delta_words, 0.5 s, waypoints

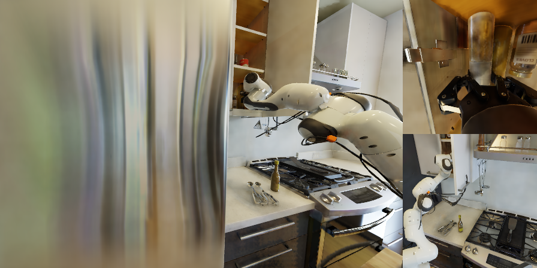R 397 -238 1083, 32 9 94, -95 1 32, 56. Camera 444, 0 9 100, 100 -2 0

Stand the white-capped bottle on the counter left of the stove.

R left 5 up 23 near 17 tipaway 0 close 40
